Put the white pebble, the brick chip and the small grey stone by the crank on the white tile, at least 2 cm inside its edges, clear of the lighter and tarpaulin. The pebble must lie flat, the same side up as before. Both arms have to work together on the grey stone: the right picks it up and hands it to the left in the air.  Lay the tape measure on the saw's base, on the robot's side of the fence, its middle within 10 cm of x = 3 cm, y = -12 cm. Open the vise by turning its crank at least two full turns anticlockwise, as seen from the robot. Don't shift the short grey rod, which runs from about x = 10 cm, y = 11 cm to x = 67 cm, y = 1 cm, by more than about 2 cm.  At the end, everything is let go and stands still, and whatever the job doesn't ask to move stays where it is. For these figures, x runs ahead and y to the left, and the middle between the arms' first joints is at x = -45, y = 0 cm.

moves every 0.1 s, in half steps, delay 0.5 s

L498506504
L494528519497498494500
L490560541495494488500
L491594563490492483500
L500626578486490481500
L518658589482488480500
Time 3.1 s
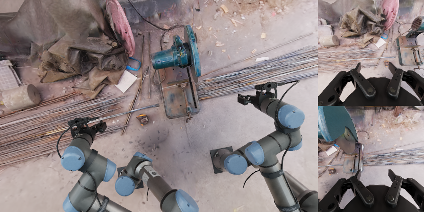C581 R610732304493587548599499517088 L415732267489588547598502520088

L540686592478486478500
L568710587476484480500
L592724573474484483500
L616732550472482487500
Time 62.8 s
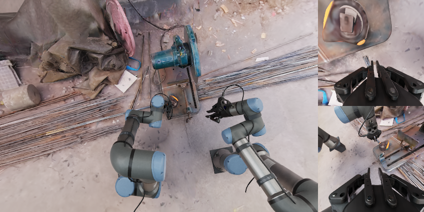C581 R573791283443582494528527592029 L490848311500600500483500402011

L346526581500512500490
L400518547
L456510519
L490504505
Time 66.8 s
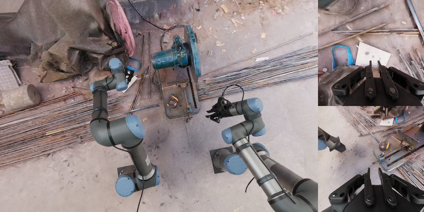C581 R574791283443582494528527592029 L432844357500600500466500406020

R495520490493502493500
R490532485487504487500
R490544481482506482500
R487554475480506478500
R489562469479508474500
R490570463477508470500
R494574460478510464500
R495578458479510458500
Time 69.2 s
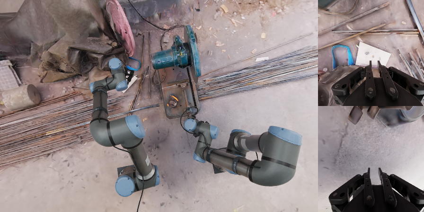C581 R583842259555584498563460567029 L432844357500600500466500406020

R475488533558474494500
R467484530554472500500
R461484526553472504500
R454482523547470509500
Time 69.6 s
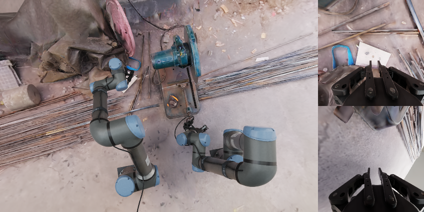C581 R584843263567567531548428551029 L432844357500600500466500406020

R452482519543470511500
R449482514538470512500
R449484508534472512500
R450484505528472513500
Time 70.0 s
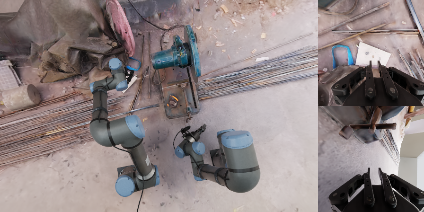C581 R579840269560549563540413529029 L432844357500600500466500406020

R456486503524474514500
R462488500519478512500
R470490497515482510500
R475492497509488507500
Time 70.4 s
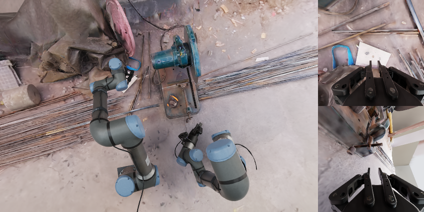C581 R570837272543534584542411514029 L432844357500600500466500406020

R486496498504492504500
R494498499
hold
hold
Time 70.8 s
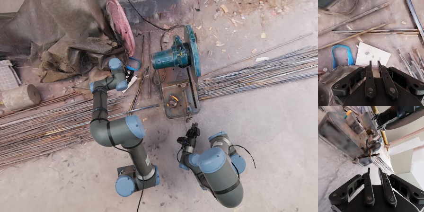C581 R562835272528525593548413509029 L432844357500600500466500406020

hold
hold
R503502512500500502486
R509502523500500502486
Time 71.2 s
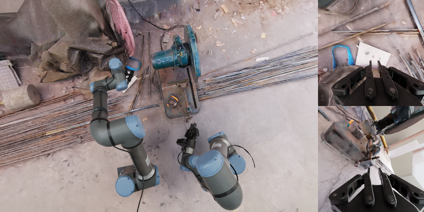C581 R561834272524524594549413509029 L432844357500600500466500406020

R511502527500500500487
R511502527500500498485
R511504529500500500485
R511504529500500500486
R509500527
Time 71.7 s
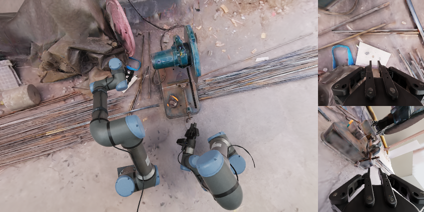C581 R561834273524524594550414509014 L432844357500600500466500406020

R507498529
R506498534
R506498534
R496490521
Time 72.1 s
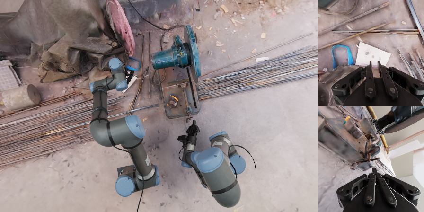C581 R563835278524524594550414509000 L432844357500600500466500406020

R489480507
R480474498
R480474498
R484480498
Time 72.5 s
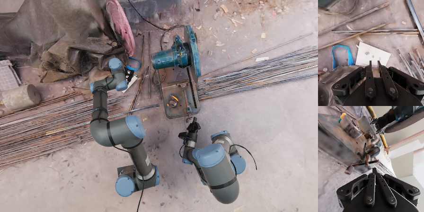C581 R564834284524524594549413509000 L432844357500600500466500406020

R480486498
R474490497
R467488495
R465488496
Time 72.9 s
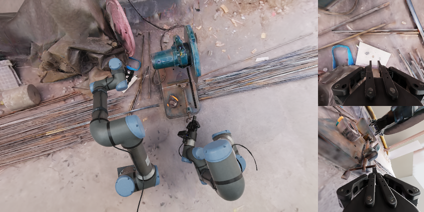C581 R562830285524524594549413509000 L432844357500600500466500406020

R470490497
R470500497
R471506495
R467512495
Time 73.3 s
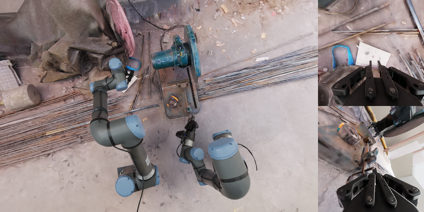C581 R558828284524524594549413509000 L432844357500600500466500406020

R467512495
R467512495
R477508496
R484516498
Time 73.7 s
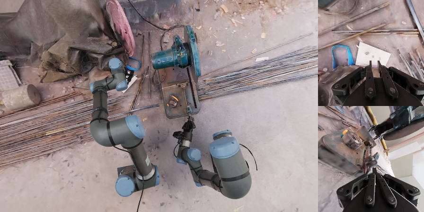C581 R553828283524524594549413509000 L432844357500600500466500406020

R492524499
R490534499
R490532499
R490532497
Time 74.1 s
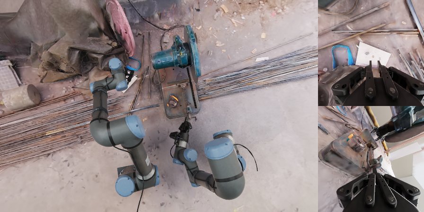C581 R547829282524524594549413509000 L432844357500600500466500406020

R492524499
R502524500
R510526501
R518530502
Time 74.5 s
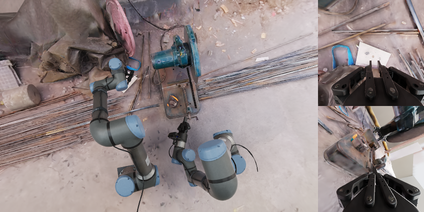C581 R546834282524524594549413509000 L432844357500600500466500406020

R520530500
R520528502
R514518500
R518512502
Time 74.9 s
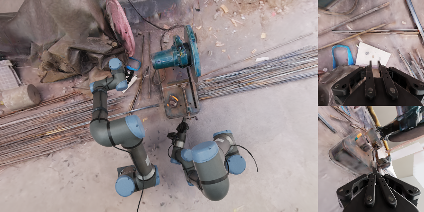C581 R545839282524524594549413509000 L432844357500600500466500406020

R524510501
R534512502
R534512502
R528510503
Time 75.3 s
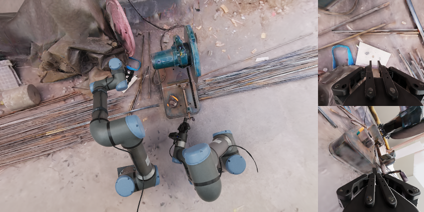C581 R549844282524524594549413509000 L432844357500600500466500406020

R528502503
R529496505
R533492505
R533494505
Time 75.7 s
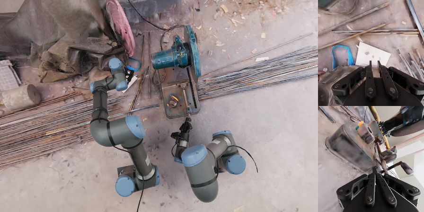C581 R553845283524524594549414509000 L432844357500600500466500406020

R526494501
R520486502
R516478502
R519472504
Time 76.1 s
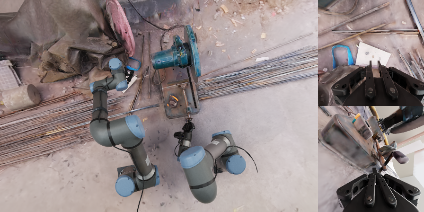C581 R558845283524524594549413509000 L432844357500600500466500406020

R521474504
R516480502
R506476501
R496472498
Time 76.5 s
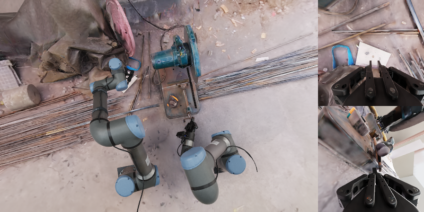C581 R562843284524524594549413509000 L432844357500600500466500406020

R492466499
R492468499
R494476501
R488480499
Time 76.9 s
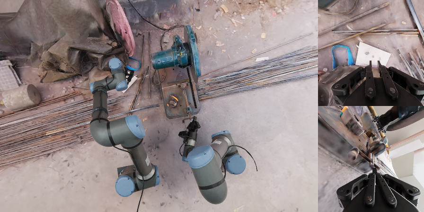C581 R565839284524524594549413509000 L432844357500600500466500406020

R482482498
R474478497
R474478497
R478482498
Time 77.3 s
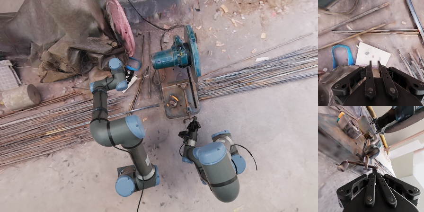C581 R564833284524524594549413509000 L432844357500600500466500406020

R476488499
R472494497
R465494496
R463494496
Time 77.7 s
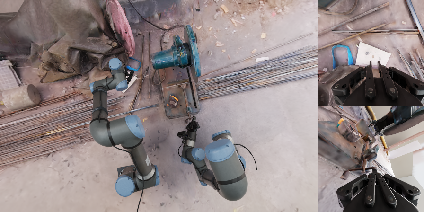C581 R561829284524524594549413509000 L432844357500600500466500406020

R467496495
R469506495
R473514495
R474520497
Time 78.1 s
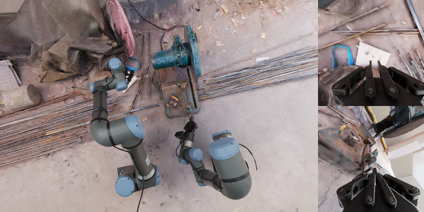C581 R556828283524524594549413509000 L432844357500600500466500406020

R472520497
R472520497
R477516496
R490520497
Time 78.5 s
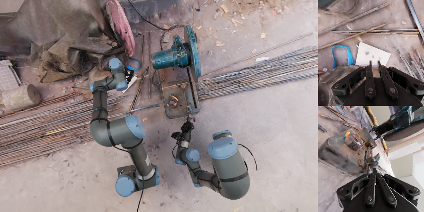C581 R551828282524524594549413509000 L432844357500600500466500406020

R496526498
R498534500
R500534498
R500534498
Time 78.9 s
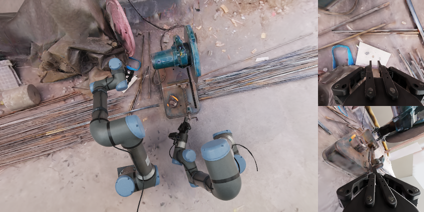C581 R546832281524524594549413509000 L432844357500600500466500406020

R500526498
R508522501
R516520502
R525524503
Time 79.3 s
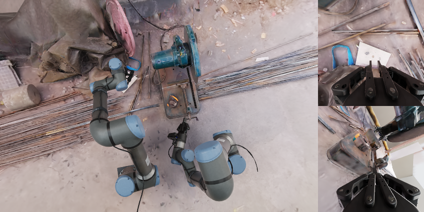C581 R546837281524524594549413509000 L432844357500600500466500406020

R526524501
R526524501
R528516503
R531510505
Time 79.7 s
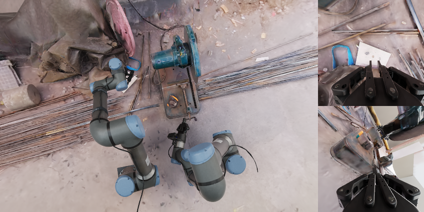C581 R547841281524524594549413509000 L432844357500600500466500406020

R535506504
R536506502
R528506503
R526498503
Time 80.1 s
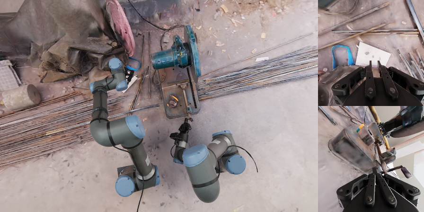C581 R551845282524524594549414509000 L432844357500600500466500406020

R526492503
R532486503
R530486503
R525488503
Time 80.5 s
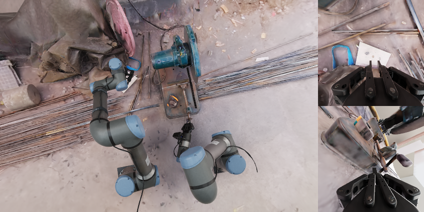C581 R557846282524524594549413509000 L432844357500600500466500406020

R516482502
R510476501
R510468501
R512468503
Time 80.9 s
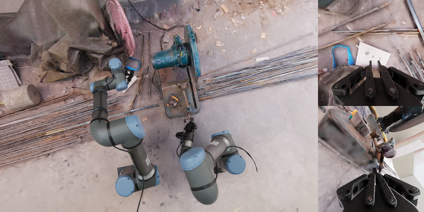C581 R562844283524524594549413509000 L432844357500600500466500406020

R510476503
R500476500
R490474499
R486470498
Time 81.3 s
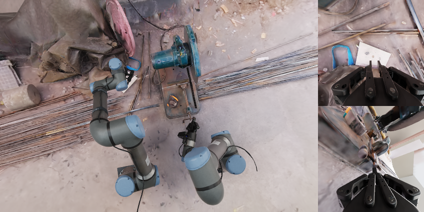C581 R564840283524524594549413509000 L432844357500600500466500406020

R486470500
R490478499
R484482500
R478484498
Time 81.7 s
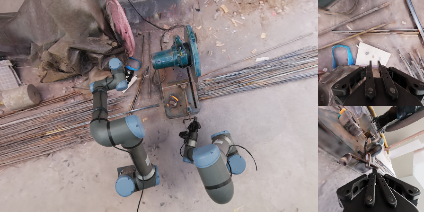C581 R565835283524524594549413509000 L432844357500600500466500406020

R470482497
R467482495
R474486497
R487490487
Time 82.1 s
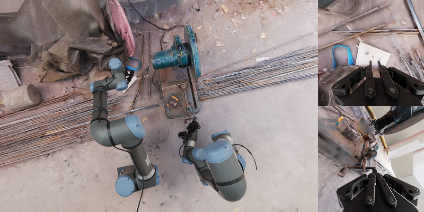C581 R563831283524524594549413509000 L432844357500600500466500406020

R496494478
R501496472
R501496476
R502496478
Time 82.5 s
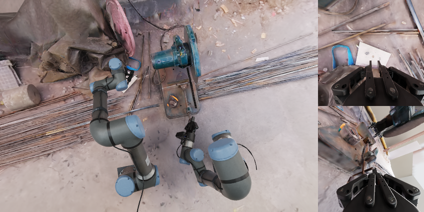C581 R558828282524524594549413509000 L432844357500600500466500406020

R502496478
R502498480
R502498484
R500498486
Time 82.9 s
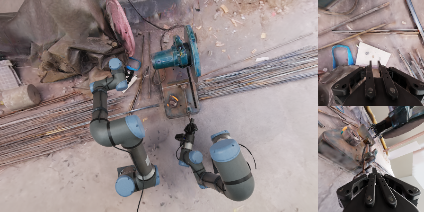C581 R558827279524524594549413509000 L432844357500600500466500406020

R501498490
R503488490500500500525
R505478489500500500525
R507468489500500500523
